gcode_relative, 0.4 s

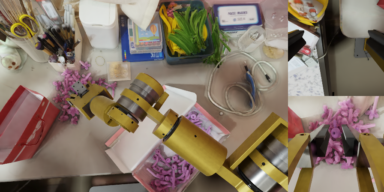R 562 128 85, 43 44 -79, 66 -75 -6, 19. L 339 482 150, -3 0 -100, -3 -100 0, 91. Camera 332 -49 774, 28 -8 -96, -6 -100 6

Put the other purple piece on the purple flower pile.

T1 G91 G1 X-16.2 Y-28.4 Z27.8 A-0.8 B-0.4 C-7.9 S20.3
